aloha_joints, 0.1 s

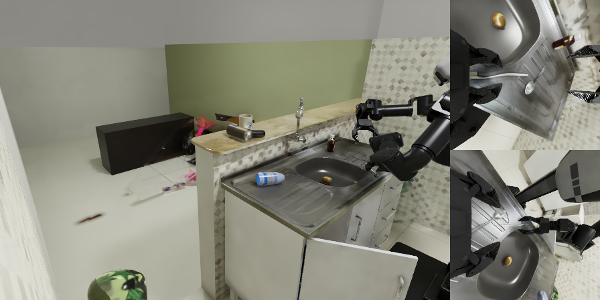R joints -67 -35 70 -65 -27 -15 97, 422 -96 804, -50 55 -67, 74 67 0, 92. L joints -20 48 -50 -136 68 57 33, 319 18 695, 43 -50 -75, -76 -65 -1, 44. Camera -187 1546 1346, 72 -60 -36, -64 -77 0
[-0.355, 0.846, -0.871, -2.375, 1.187, 1.000, 0.570, 0.47, -1.167, -0.609, 1.229, -1.139, -0.464, -0.270, 1.688, 1.00]

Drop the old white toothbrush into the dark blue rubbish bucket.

[-0.359, 0.841, -0.868, -2.373, 1.196, 1.011, 0.576, 0.46, -1.167, -0.609, 1.229, -1.139, -0.464, -0.270, 1.688, 1.00]
